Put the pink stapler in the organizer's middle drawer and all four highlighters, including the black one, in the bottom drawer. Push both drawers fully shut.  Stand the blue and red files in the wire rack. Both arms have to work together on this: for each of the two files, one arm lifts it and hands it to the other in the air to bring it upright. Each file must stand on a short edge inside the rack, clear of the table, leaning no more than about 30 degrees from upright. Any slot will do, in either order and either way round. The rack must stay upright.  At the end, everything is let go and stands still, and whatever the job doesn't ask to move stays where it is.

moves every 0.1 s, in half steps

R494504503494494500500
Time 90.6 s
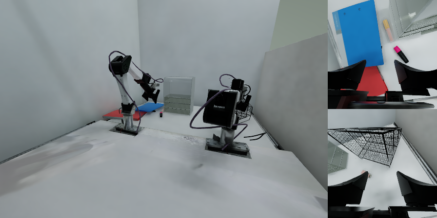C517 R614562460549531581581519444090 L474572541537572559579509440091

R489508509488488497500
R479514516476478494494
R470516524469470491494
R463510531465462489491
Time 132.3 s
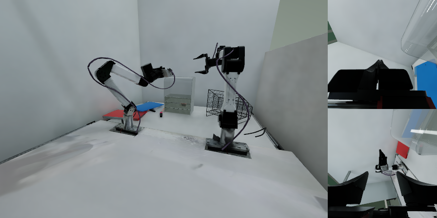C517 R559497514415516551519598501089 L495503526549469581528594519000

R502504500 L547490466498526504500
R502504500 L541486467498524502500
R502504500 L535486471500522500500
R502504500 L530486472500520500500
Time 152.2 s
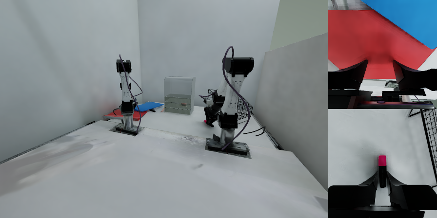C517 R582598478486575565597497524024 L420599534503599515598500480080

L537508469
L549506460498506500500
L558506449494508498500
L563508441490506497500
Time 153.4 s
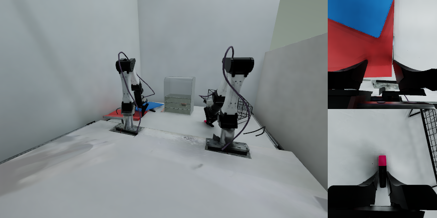C517 R582598478486575565597497524024 L446599521504598518596502471080

L552500456492492501500
L564502453492492497500
L570502454494490498500
L556502458494490498500
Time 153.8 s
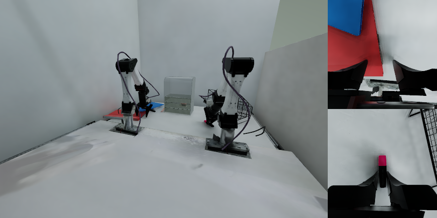C517 R582598478486575565597497524024 L455599518501598518595504470081

L570500454494492496500
L572498454493488493500
L559498461493490493500
L570498458493492493500
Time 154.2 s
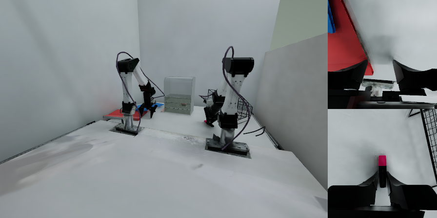C517 R582598478486575565597497524024 L465599513502598517595503470081

L572496458493490493500
L553498468494490498500
L561498471498492500500
L566498479500490500500
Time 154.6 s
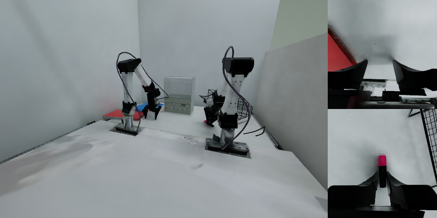C517 R582598478486575565597497524024 L474601507504599514595500470081

L555498490502490500500
L567498487502492500500
L570494484502490500500
L559492487502492500500
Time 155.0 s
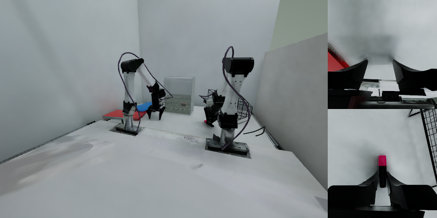C517 R582598478486575565597497524024 L484601504504599514596501471080

L570496482502494500500
L570500482502492500500
L557502489502492500500
L568504482502494500500
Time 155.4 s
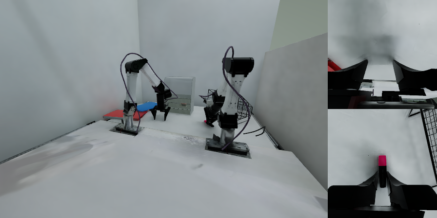C517 R582598478486575565597497524024 L493601501504599514596500471080

L574506476502492500500
L568504480502492502500
L568502476
L571504472500492502500
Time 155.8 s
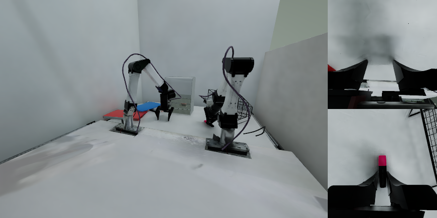C517 R582598478486575565597497524024 L499601499504599515596501472080

L571498472
L560496473500494502500
L567496469
L546500478
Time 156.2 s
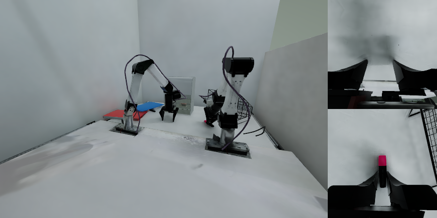C517 R582598478486575565597497524024 L509601495504599515596500471080

L527500488500492502500
L527498494500494502500
L531500493
L529500490
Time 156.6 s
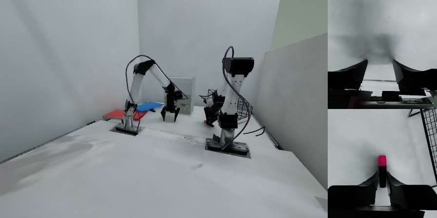C517 R582598478486575565597497524024 L511601494503599514596500473080

L527496490
L525496490
L521498492
L514498495
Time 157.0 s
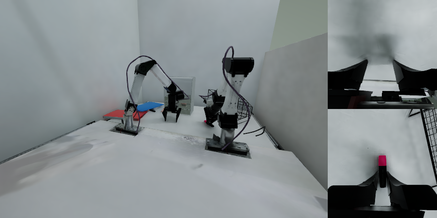C517 R582598478486575565597497524024 L514601493503599514596500473080

L510496497
L508498499
L508498499
L500500500
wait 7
L498482500
L500462500
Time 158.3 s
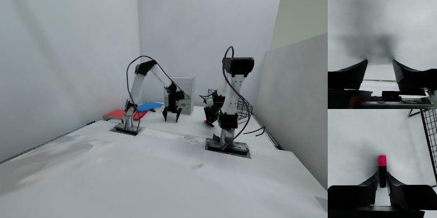C517 R582598478486575565597497524024 L515601493503599514596500473080

L484430505
L471398512502500502500
L448398522504500502492
L429412530506500502492
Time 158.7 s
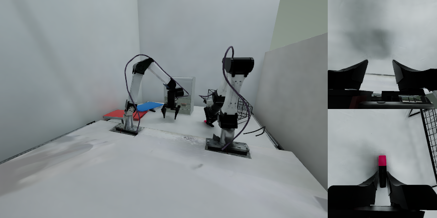C517 R582598478486575565597497524024 L512595492501599513596503474078

L407440536505502506494
L418466525503504510500
L410482519503506514493
L410484521503506512493
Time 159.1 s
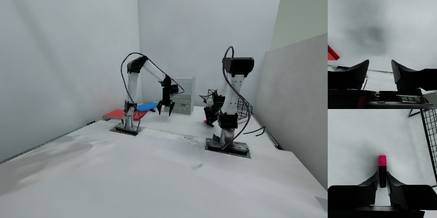C517 R582598478486575565597497524024 L500589496498599513597506476069

L398484526505506510495
L419478527507504507500
L421478528507508507493
L418482525507508509493
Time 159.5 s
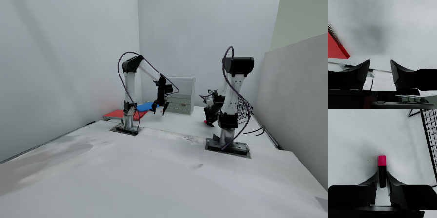C517 R582598478486575565597497524024 L490589499494599514597509477064

L399486528505508512495
L418484525507506511500
L420482525507508511493
L416484523505510510493
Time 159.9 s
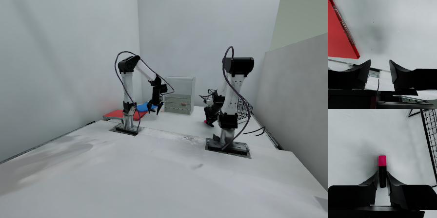C517 R582598478486575565597497524024 L478589502490598515597513477056

L400488524505508512495
L416486523505506510500
L418486521507510511493
L418486523505512510493
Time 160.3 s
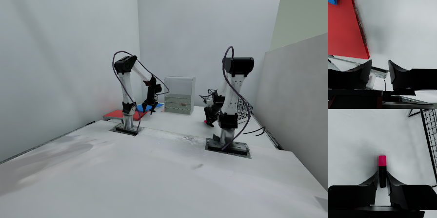C517 R582598478486575565597497524024 L468588504486598515596517479052

L402488524505510512495
L420488523507508511500
L422488524507510511493
L420490525507512511493
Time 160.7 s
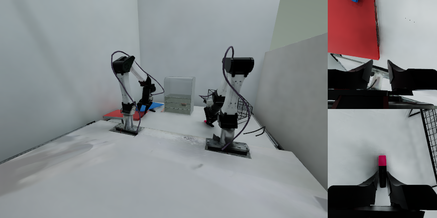C517 R582598478486575565597497524024 L455588507482597515595521479043

L403490530507510513495
L422488526507508511500
L424488526507512513493
L420488525507512513493
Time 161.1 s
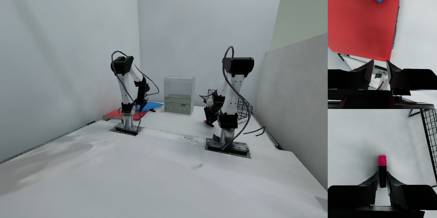C517 R582598478486575565597497524024 L444589510478596516595525479036

L403490528507510513495
L420488523507508511500
L422486526507512513493
L421486528507514513493
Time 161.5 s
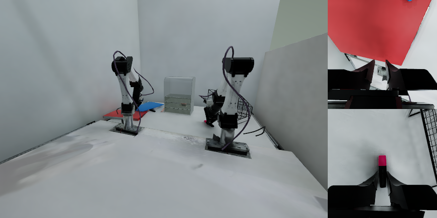C517 R582598478486575565597497524024 L433589512475595516594528480032

L405488530507512515495
L422490524507508513500
L422492524505510512493
L420494525505512514493
